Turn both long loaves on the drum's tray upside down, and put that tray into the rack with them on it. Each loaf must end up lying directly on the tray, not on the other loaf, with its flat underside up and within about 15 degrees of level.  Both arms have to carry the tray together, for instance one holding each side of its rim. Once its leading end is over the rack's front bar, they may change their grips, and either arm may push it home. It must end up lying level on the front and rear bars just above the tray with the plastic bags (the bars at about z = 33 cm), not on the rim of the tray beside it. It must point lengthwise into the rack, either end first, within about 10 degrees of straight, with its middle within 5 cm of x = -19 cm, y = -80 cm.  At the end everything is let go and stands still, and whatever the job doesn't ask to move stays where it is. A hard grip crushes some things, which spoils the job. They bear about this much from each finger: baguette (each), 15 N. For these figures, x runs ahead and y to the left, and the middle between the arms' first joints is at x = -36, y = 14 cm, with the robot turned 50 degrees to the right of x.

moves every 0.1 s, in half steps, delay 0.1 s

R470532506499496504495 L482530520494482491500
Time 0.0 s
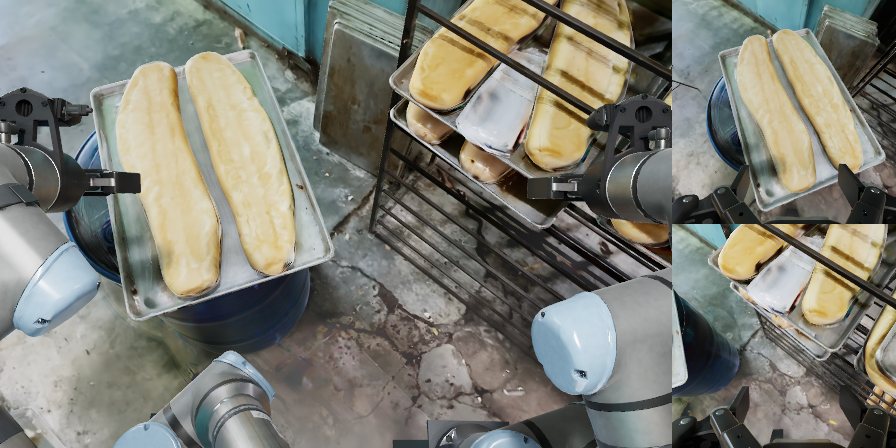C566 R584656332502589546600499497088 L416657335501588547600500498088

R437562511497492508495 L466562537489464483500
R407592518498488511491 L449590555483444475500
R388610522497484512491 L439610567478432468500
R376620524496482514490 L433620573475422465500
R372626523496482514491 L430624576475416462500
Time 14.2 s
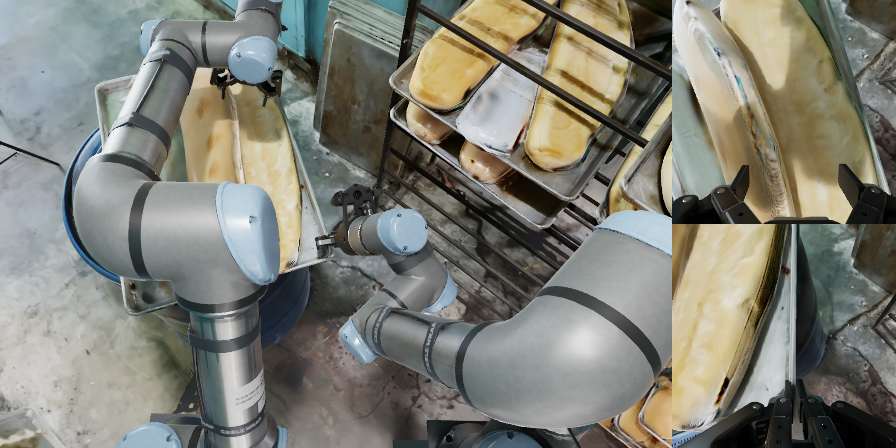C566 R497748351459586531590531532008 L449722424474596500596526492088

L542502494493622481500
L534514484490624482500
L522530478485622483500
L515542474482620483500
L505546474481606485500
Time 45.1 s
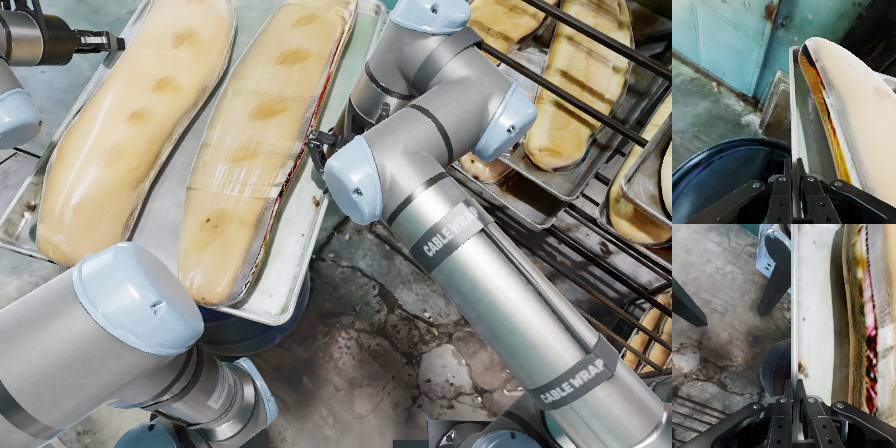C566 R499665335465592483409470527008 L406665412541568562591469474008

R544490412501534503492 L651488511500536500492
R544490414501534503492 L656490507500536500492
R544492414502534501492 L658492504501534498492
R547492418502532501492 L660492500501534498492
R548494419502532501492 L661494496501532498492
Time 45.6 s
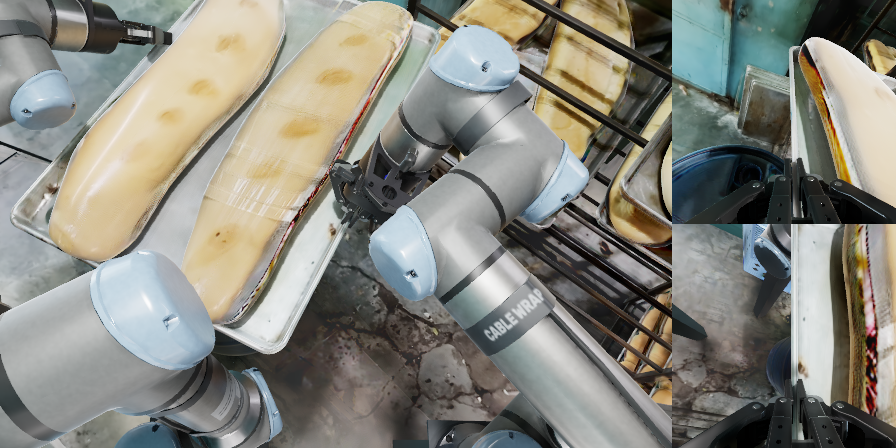C566 R506664322462592490415470543008 L428664414551568553585469458008

R549494422502530501492 L661494491500532500492
R551496423502530501492 L659494488500530500492
R555496424502528501492 L661496481500530500492
R559496421502528501492 L664496476500528500492
R564498420502526501492 L668498470500528500492
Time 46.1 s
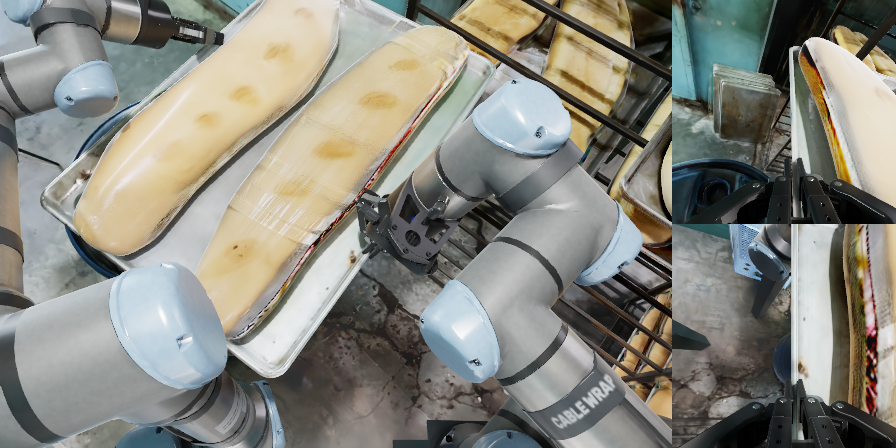C566 R513664309461592496423470556008 L452663413559568544577469445008

R570498419502526501492 L673498463500526500492
R572498420502524501492 L671498459500526500492
R573500421502524501492 L667498457500524500492
R568500430502520501492 L652498459500522500492
R562500438500518500492 L638498462500518500492
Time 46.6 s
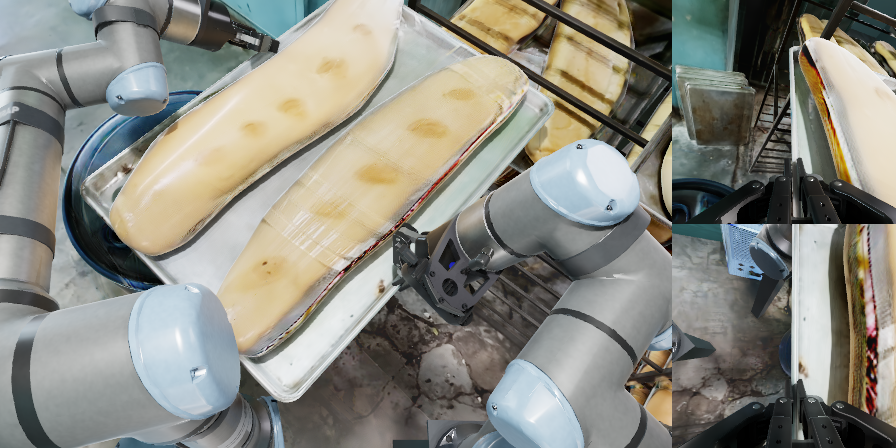C566 R524663297461592502431469565008 L477663408564568536569469435008

R553500449500516500492 L614498465500516500492
R545500458500512500492 L596498470500512500492
R535498468500510500492 L576500476500510500492
R529498474502508501492 L561500480501508498492
R518498483 L543500485
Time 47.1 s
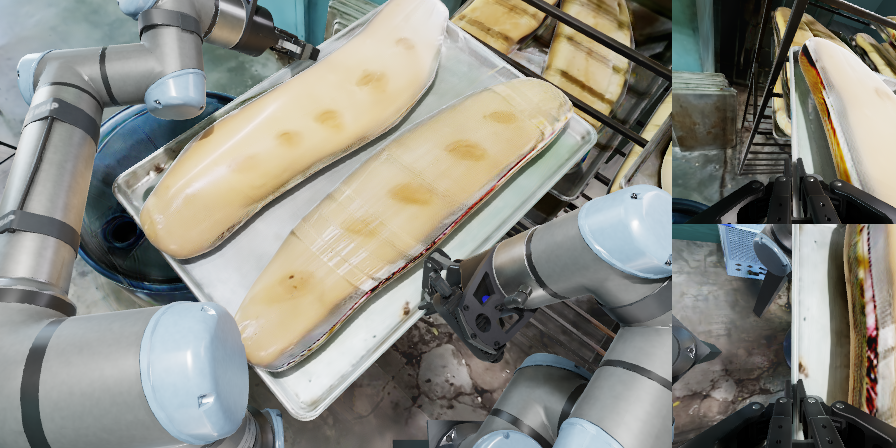C566 R532663289461592505436470571008 L494663403567568531564469430008

R511498491 L528500490
R506498494 L516500494
L511500495
L507500497
L504500498
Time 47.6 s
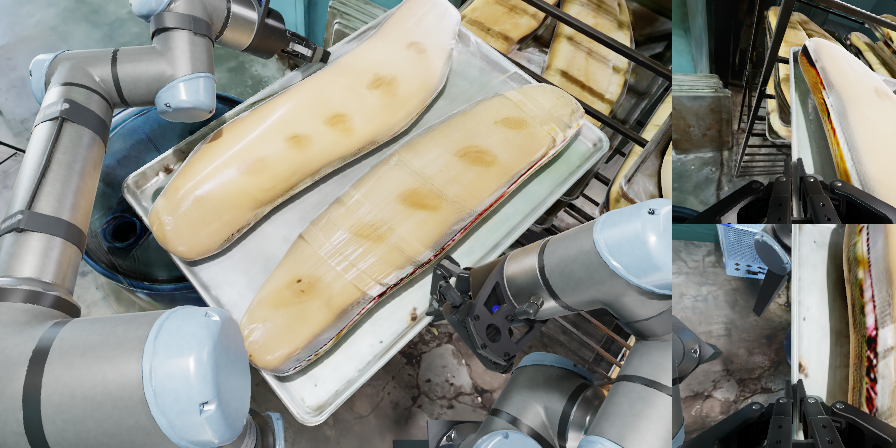C566 R534663288461592505437469571008 L497663402567567530563469429008

L504500498
L504500498
R519498500 L519500496
R538498501500498500492 L535500494500498500492
R558498507 L550500500
R572498511499496502492 L560500504
R583498526 L569500515500496500492
R591498536501496503492 L576498526
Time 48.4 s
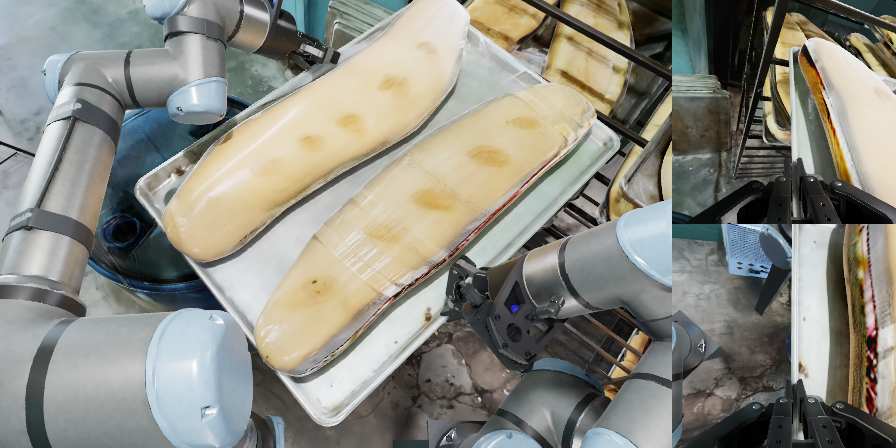C566 R541664288461592505436470571008 L503664402567567531563469429008

R600498549502494501492 L582496540500494500492
R606498560502494501492 L585496546500494500492
R615498569502492501492 L585498553500492500492
R622498576500490500492 L584500558500490500492
R625500583499488502492 L585502563500488500492
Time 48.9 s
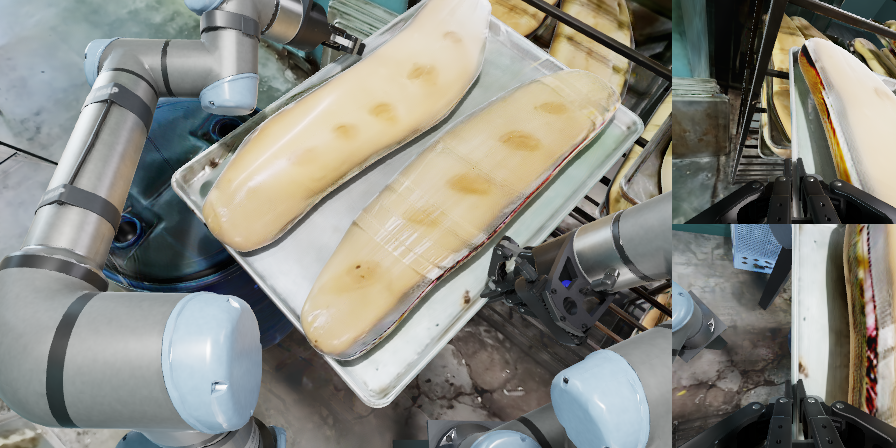C566 R555664295461592504434470569008 L513664408566567533566469431008

R626502588501488503492 L585502568500488500492
R625504594501488503492 L584504572500488500492
R623506598501490503492 L585504578500490500492
R615508602502492501492 L586506583500492500492
R609508603502494501492 L589506590
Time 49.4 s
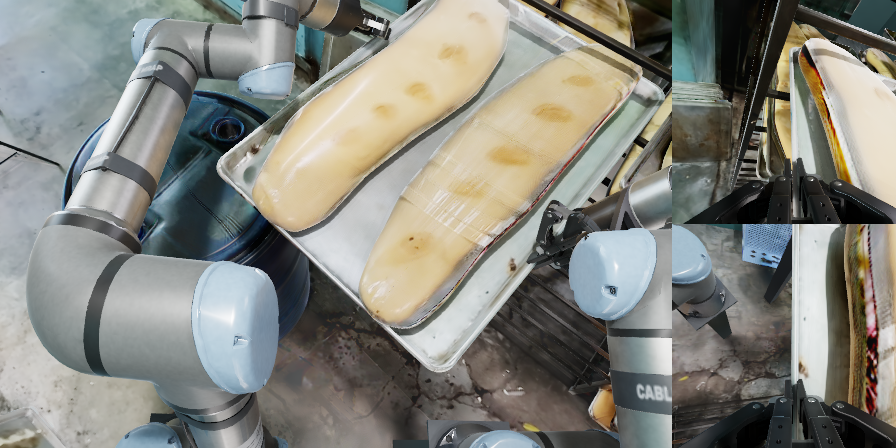C566 R573664308461592501430470565008 L526665419564568536570469435008

R604510607 L592508597
R600510609 L595508603
R588512599 L584510594
R578512589 L576510584
R557514566 L556512561
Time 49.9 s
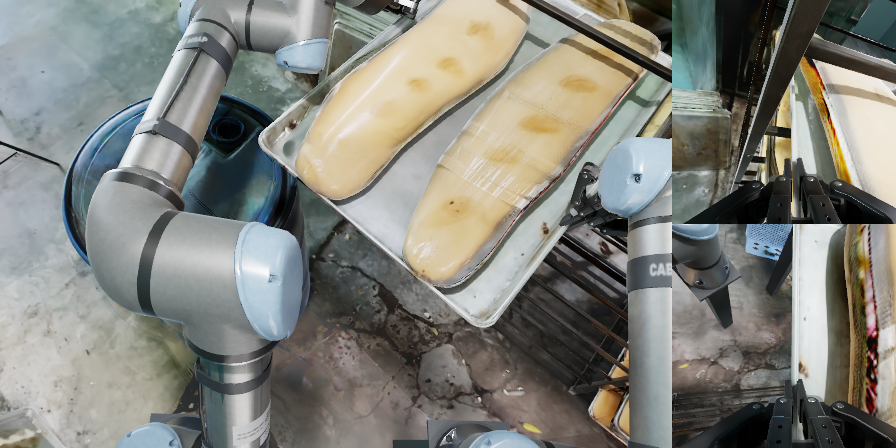C566 R588666324461592500429469563008 L539666433563568537571469437008

R540514548 L539512543
R525514531 L526514526
R516514520 L516514515
R508510513 L511510509
R504506508 L507506504
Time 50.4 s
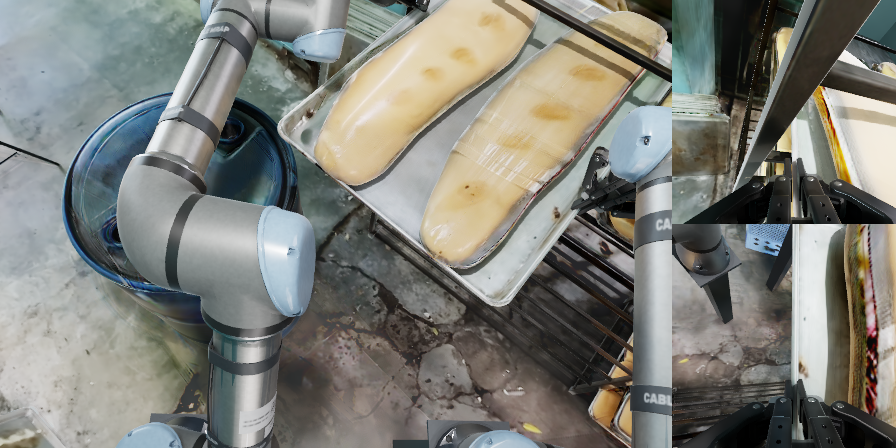C566 R594668330461592500429469563008 L545669440563568537571469437009

R502504504 L503502502
R501504503 L504500501
hold
L503500499500500500516
L503500499500500500516
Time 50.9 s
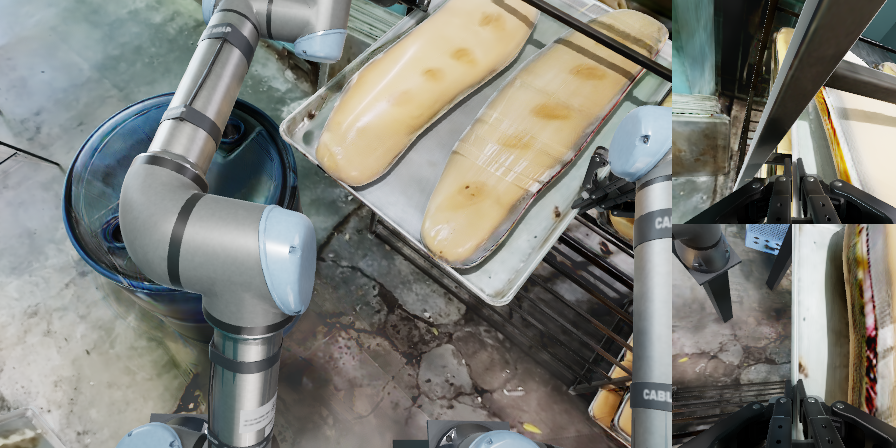C566 R595669331461592501429469563008 L545669440563568538571469437008

L503500499500500500516
L503500499500500500516
L500500500502500501510
hold
hold
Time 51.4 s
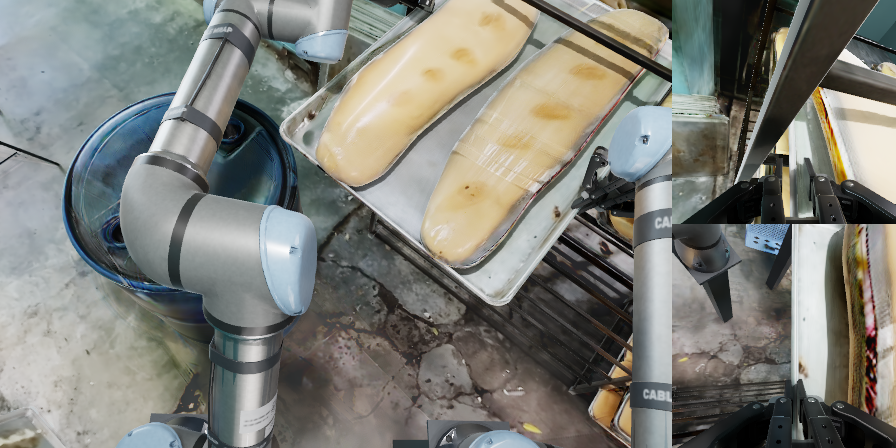C566 R595669331461592501429469563008 L546669440564567538571469437024

hold
hold
hold
hold
hold
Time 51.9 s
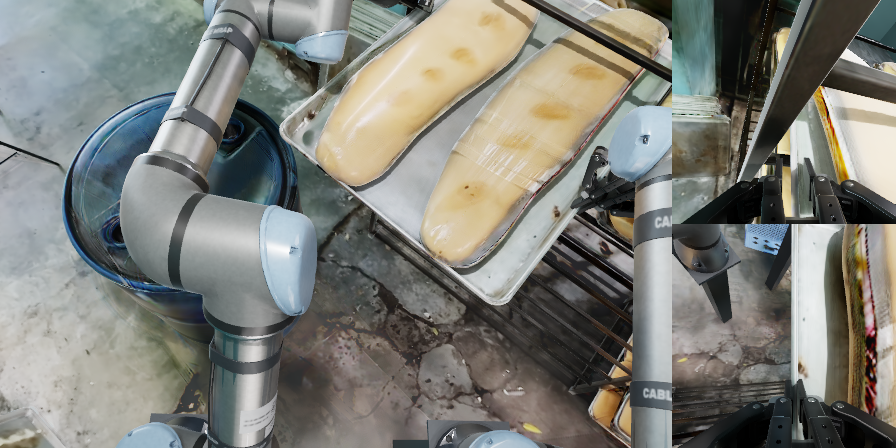C566 R595669331461592501429469563008 L545669440563568538571470436024

L495494497
L492490494
L469464477
L447442460
L428424438497496498500
L416412421496494499500
L416406394484476499500
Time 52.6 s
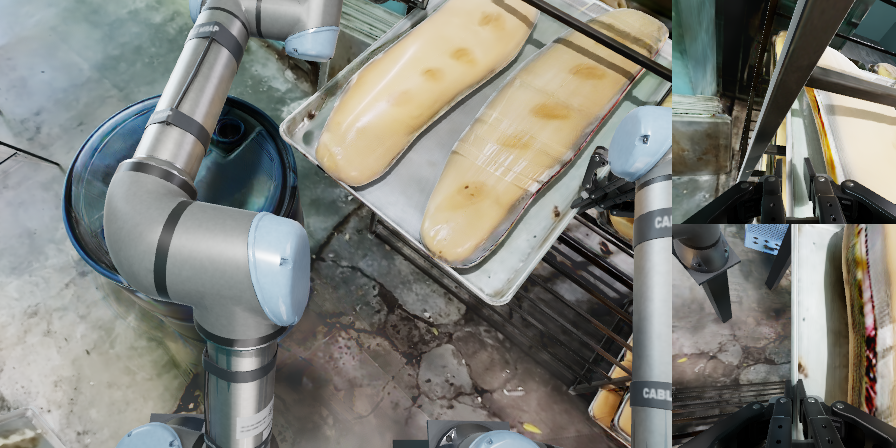C566 R595669331461592501429469563008 L540663436563568538571469437024

L419404372473458497500
L423416344462440496511
L426428325453426495511
L430452291445414493511
L434472262440404494511
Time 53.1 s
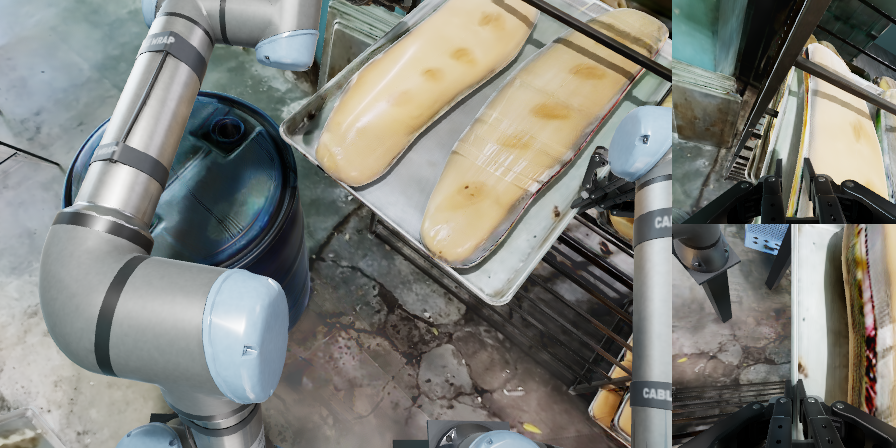C566 R595669331461592501429469563008 L527648413554574542584459464031

L439490222431390493500
L442502191425380491500
L448508171422376492500
L455512161422374492500
L463514188434394495500
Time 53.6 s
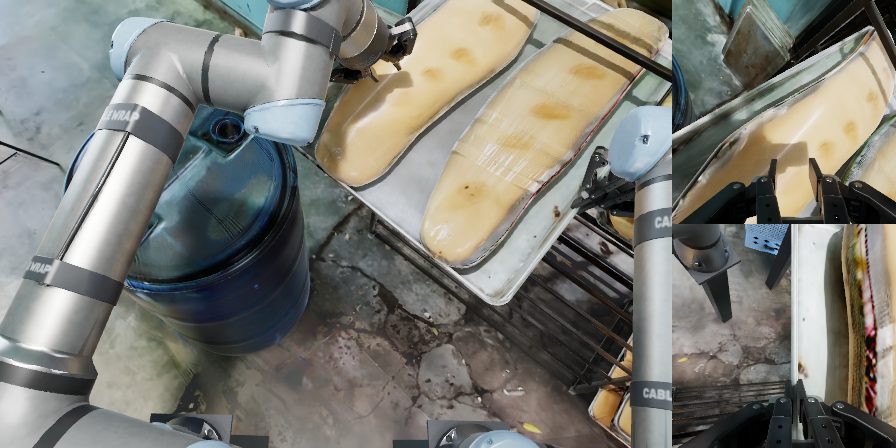C566 R595669331461592501429469563008 L520647374535586538585454525035

L470514219445412497500
L477522274462440499500
L481530318478464500500
L488544365488480500500
L493556397494490501500
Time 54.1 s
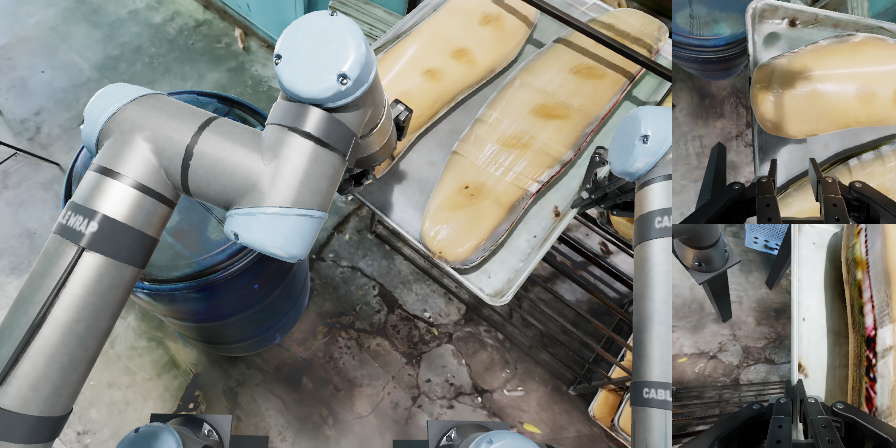C566 R595669331461592501429469563008 L516649335523594526564465568035

L495548435
L499534461
L499520480
L501510491
L501506496
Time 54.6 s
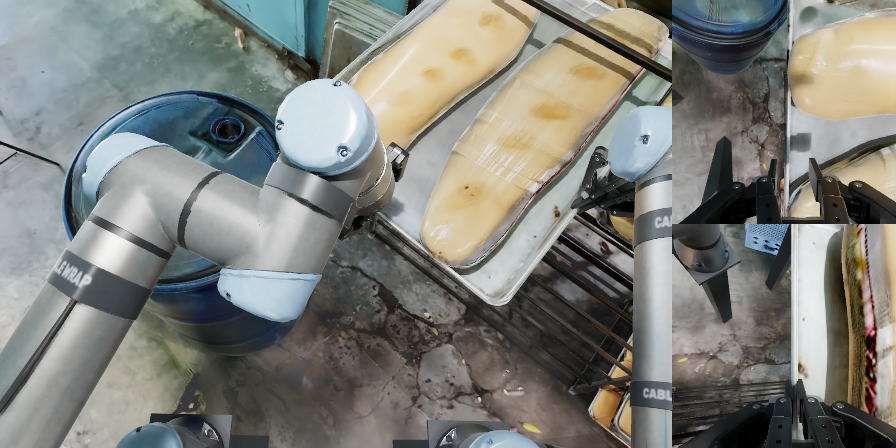C566 R595669331461592501429469563008 L515655324522594526562466570035

hold
hold
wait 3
L498516506
L497532512
L497548515
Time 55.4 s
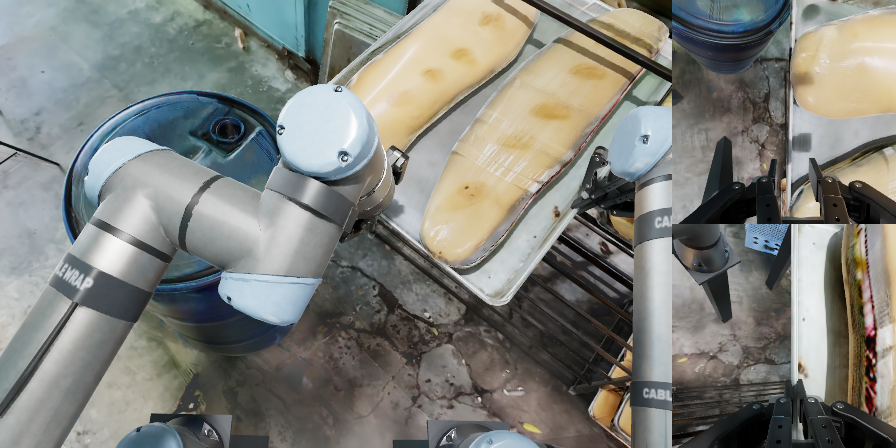C566 R595669331461592501429469563008 L515656324522594526562466570035

L498558518
L502560516501500498495
L505560515501500498495
L509558515501500498493
L511556517
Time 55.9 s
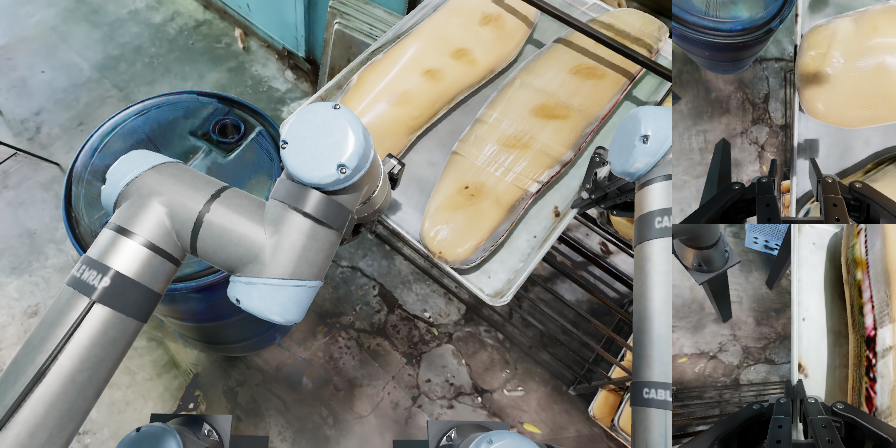C566 R595669331461592501429469563008 L515664326522594526562466570034

L508542513498500499468
L506528509498500499470
L504516505498500499471
L502508504500500500472
L501504503500500500484
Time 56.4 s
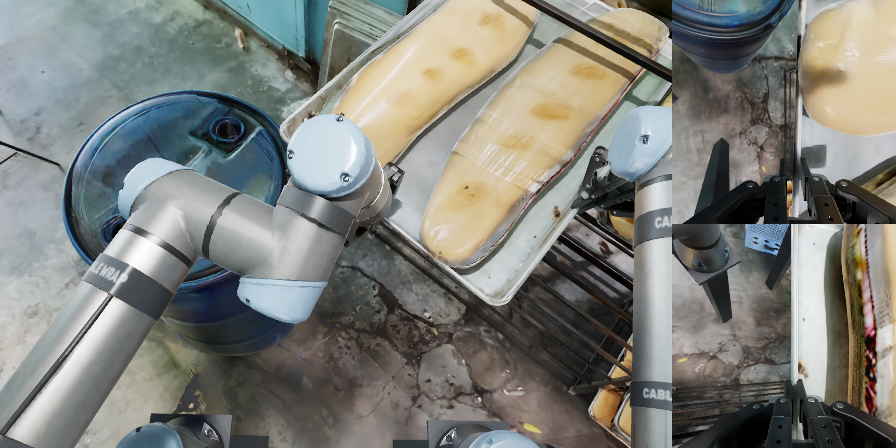C566 R595669331461592501429469563008 L517670328523594526562465570012

L499504502499500502492
L499502502500500500492
L499502502500500500492
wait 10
R500500500500500500524
R500500500500500500524 L501498498
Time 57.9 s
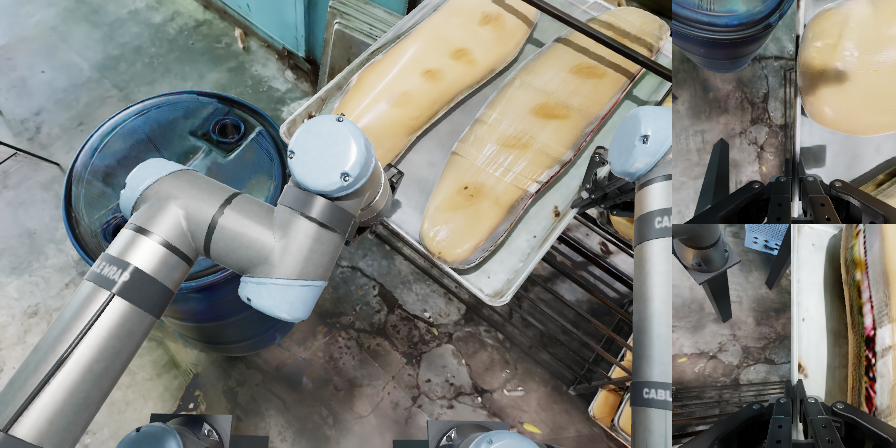C566 R595669331461592501429469563008 L517670328523594526562466570008

R501494498500500500524
R501486496500500500524 L501496498
R501456484500500500515 L502496497
R502428472 L502496497
R502414461 L510496507
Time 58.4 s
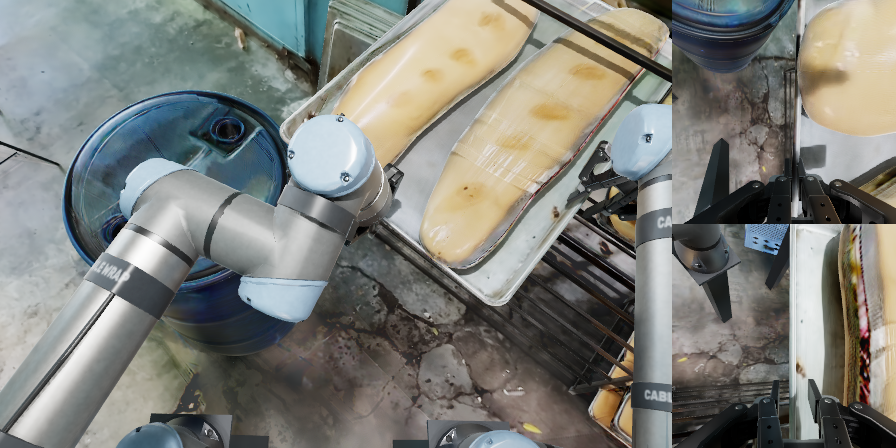C566 R595667331461592501429469563032 L517670328523594526562466570008

R503408452 L518496517
R502416439 L531496533
R503424430 L542496545
R503436418 L556496561
R505444410 L565498572
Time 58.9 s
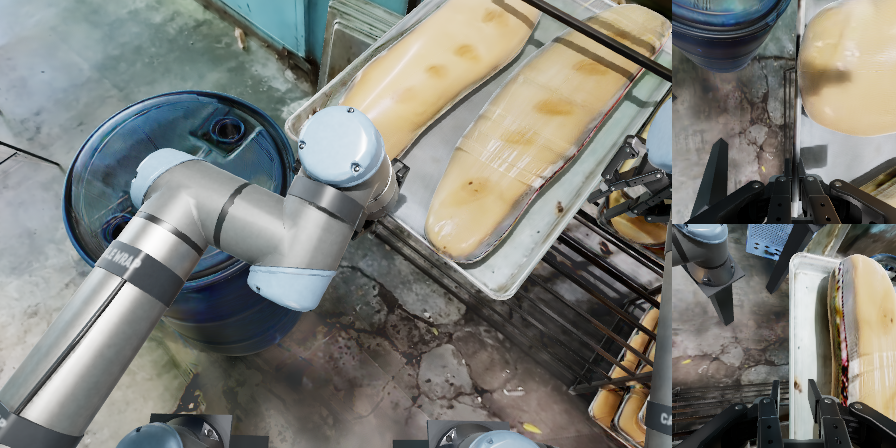C566 R595654323460592501429469563032 L519670331523594525562466571008

R505454398 L573500582
R503462390 L579502588
R503474411 L578502585
R502484439 L575502583
R501494462 L567502573
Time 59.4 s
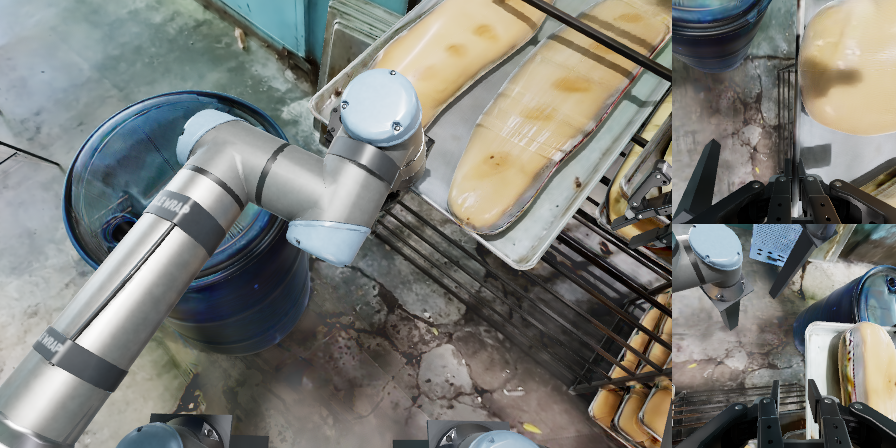C566 R595647309461592502429469563032 L530671343523594525562466571008

R500500481 L560502566
R501502491 L552502556
R502502494 L546502550
R502502497 L533502536
L523502523
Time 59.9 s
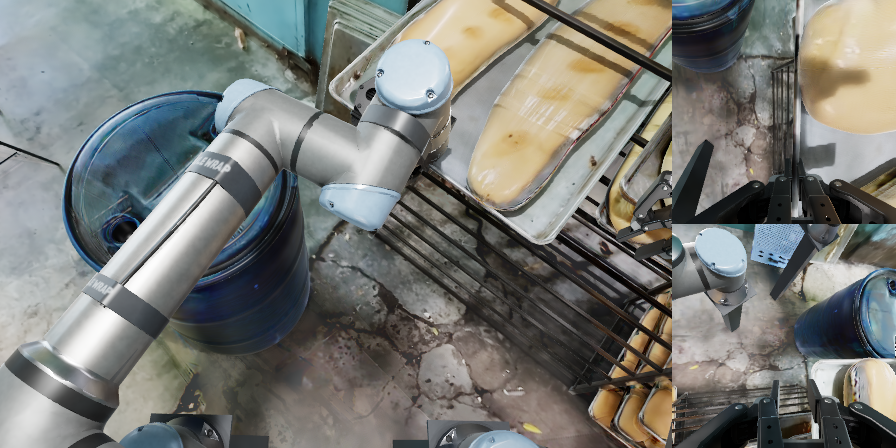C566 R596646305461592501429469563032 L538671352523594525562466570008

L513500513
L507500507
L505500503
L503500502
hold
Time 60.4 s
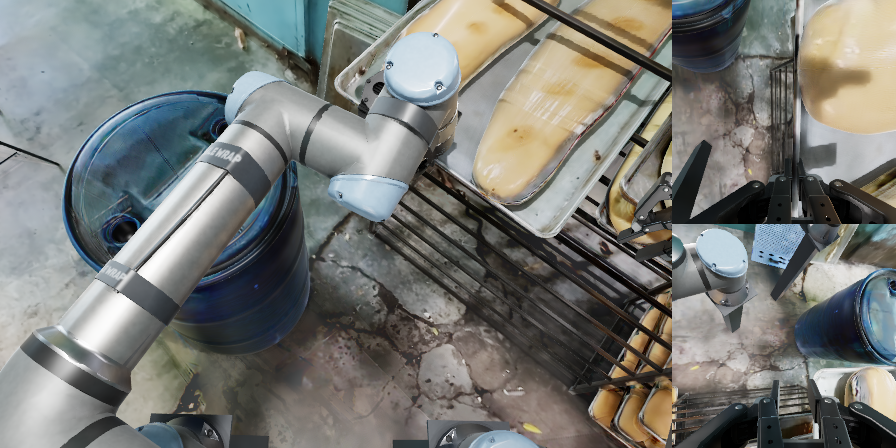C566 R596646305461592501429469563032 L540672354523594526562466570008

L507500504
L511500509
L514500514
L518500519
L519502522
L521502523
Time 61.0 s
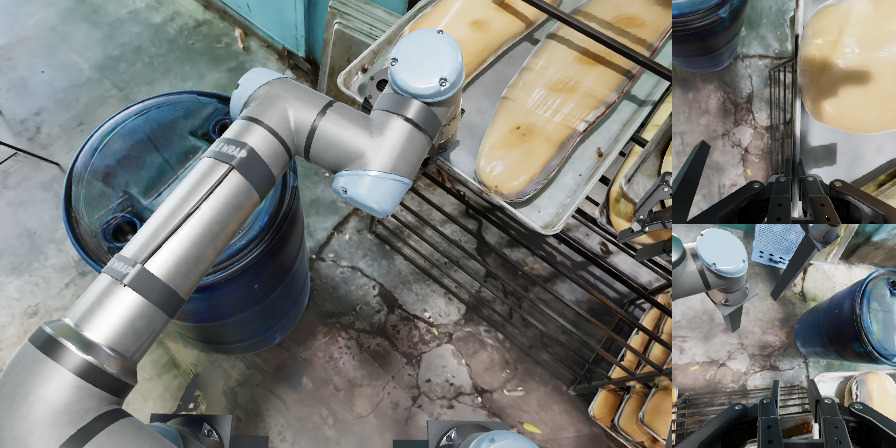C566 R596646305461592501429469563032 L542672356523594526562466570008

L522502524
L522502524
L522504524
L523504523
L523504523
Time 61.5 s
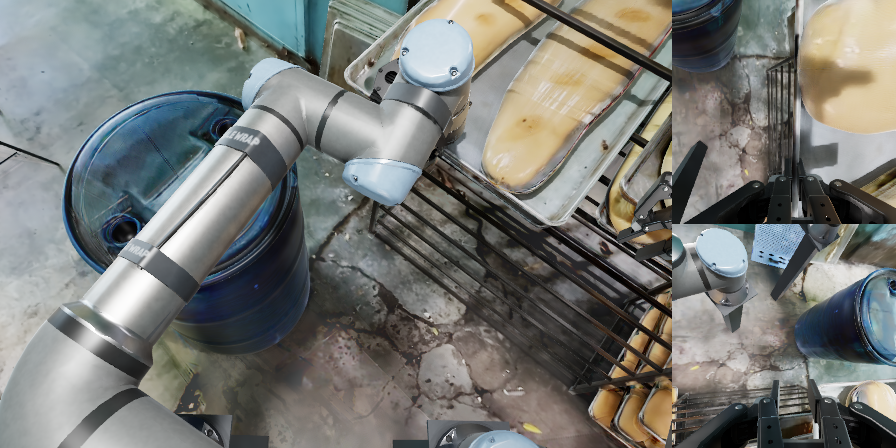C566 R596646305461592501429469563032 L545672360523594526562465570008

L523504523
L526504526
L531504533
L530506531
L527506528
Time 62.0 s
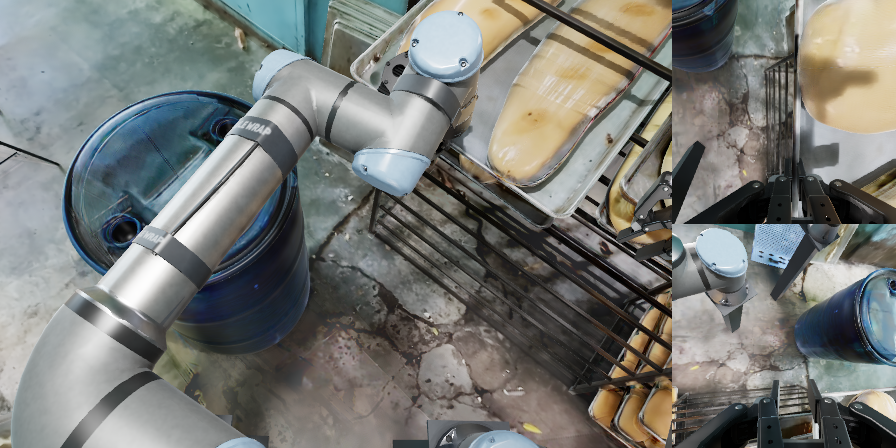C566 R596646305461592501429469563032 L548672363523594526562465570008

L524506525
L524506525
L528506530
L529508529
L526506526
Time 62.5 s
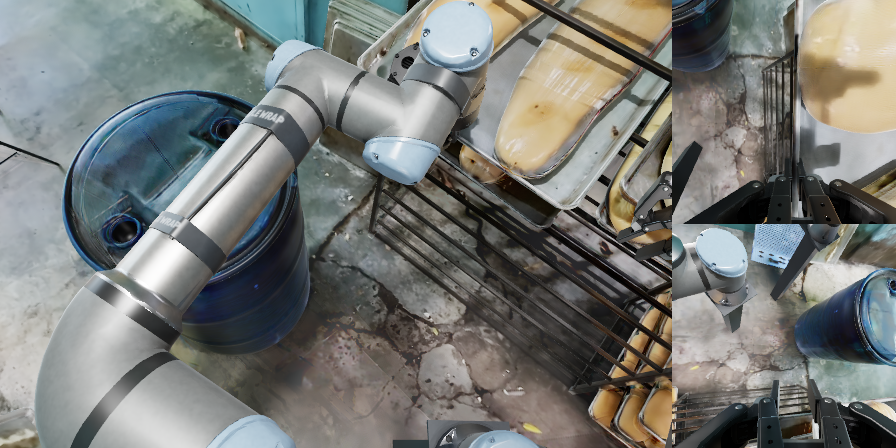C566 R596646305461592501429469563032 L551672367523594526562465570008

L524506525
L527508528
L525508524
L524508525
L529508529
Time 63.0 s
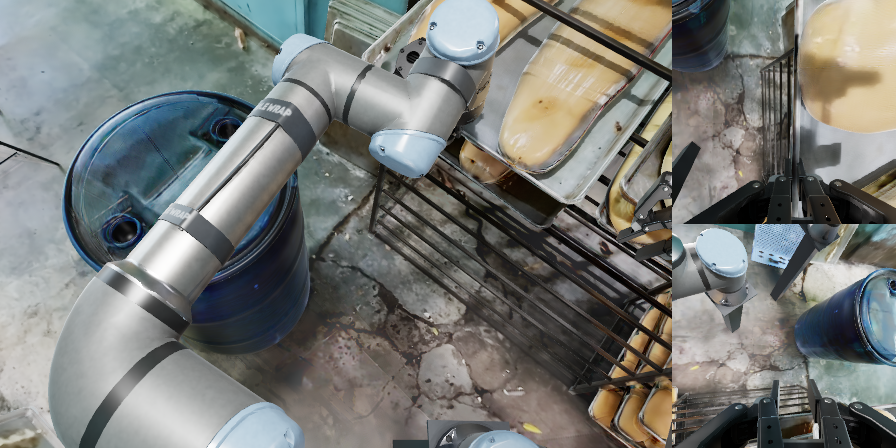C566 R596646305461592501429469563032 L553672369523594526562465570008

L527508528
L522508522
L518506517
L514506514
L516504515
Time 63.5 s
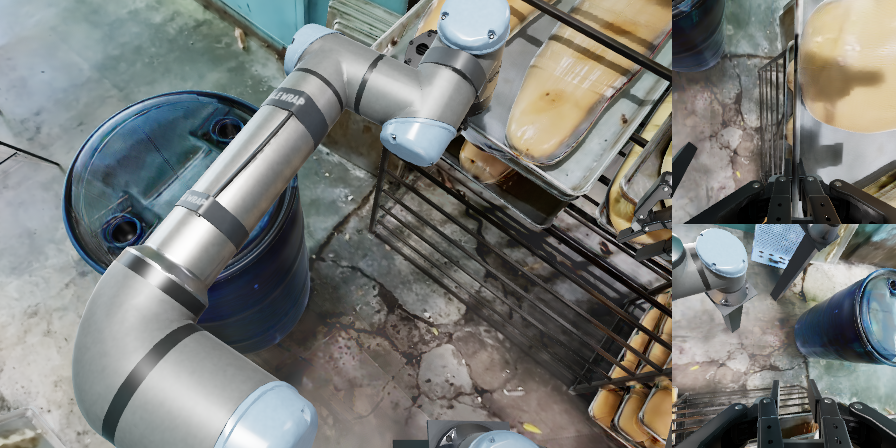C566 R596646305461592501429469563032 L556672373523594526562465570008

L520500520
L522500522
L525496524
L527496528
L535492535
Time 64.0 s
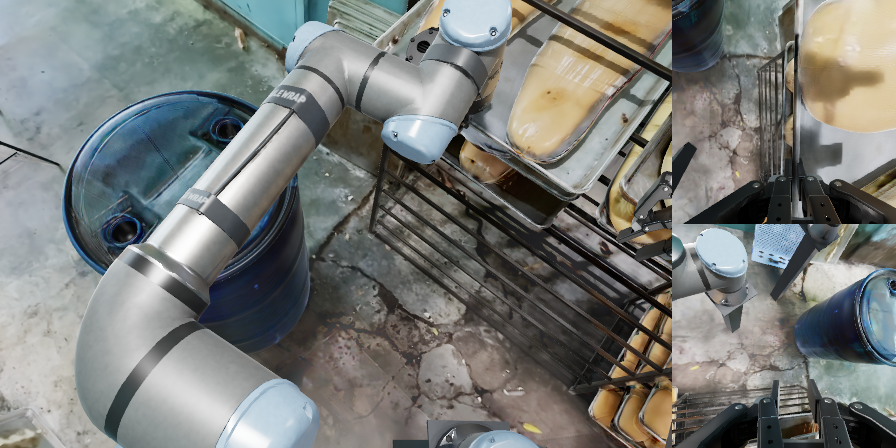C566 R596646305461592501429469563032 L557671374523594526562465570008

L535490535
L531490533
L523490523
L520494520
L518496519
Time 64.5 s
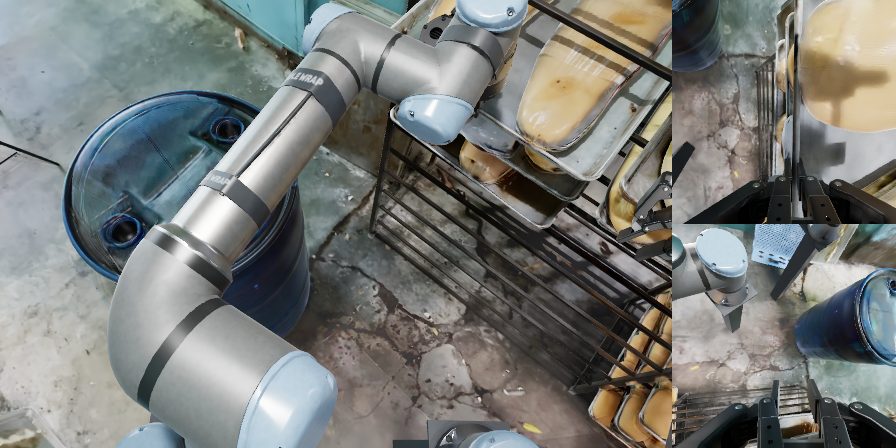C566 R596646305461592501429469563032 L561671379523594525562466570008

L517496518
L517496518
L518496517
L516498515
L513498513
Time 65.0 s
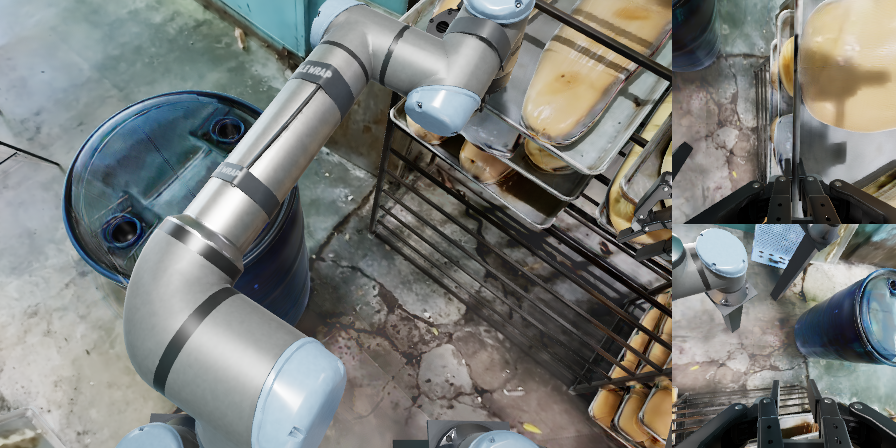C566 R596646305461592501429469563032 L564671381523594525562466570008

L513498513
L511498512
L512498510
L512498510
L511498509
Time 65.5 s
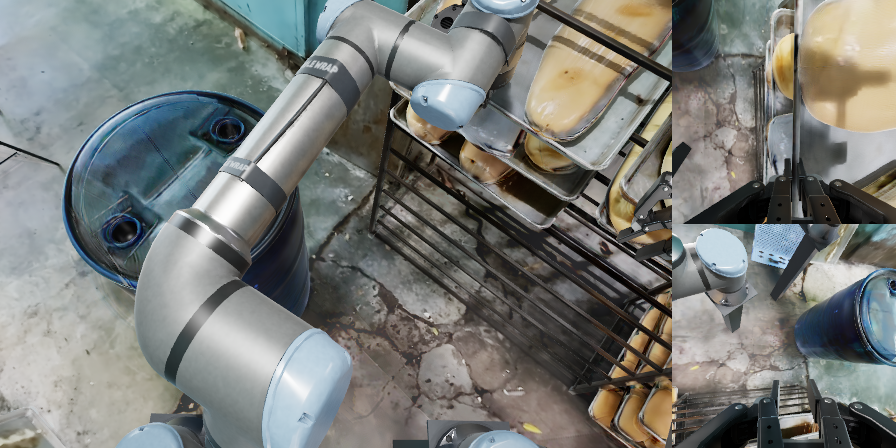C566 R596646305461592501429469563032 L566671384523594526562466570008

L509498508
L507498504499500502514
L503496502499500502510
L500494500500500500518
L499490497500500500518
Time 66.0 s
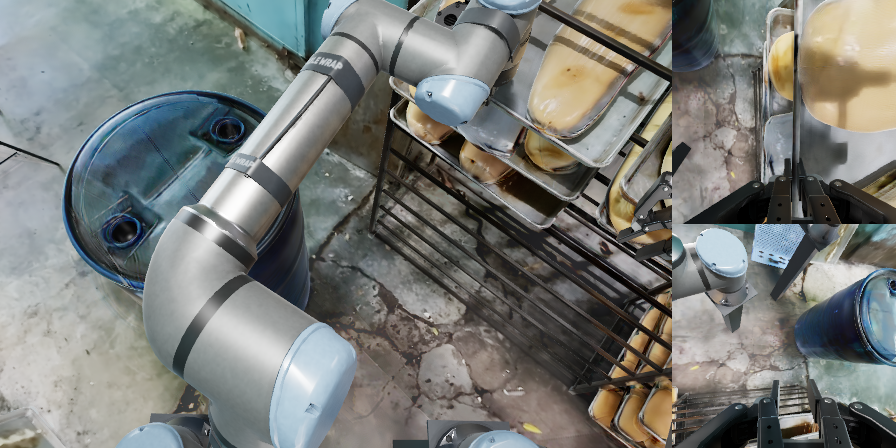C566 R596646305461592501429469563032 L567670385523594525562466571013

L498484496500500500513
L496478495500500500507
L496478495
L498482496
L498488496
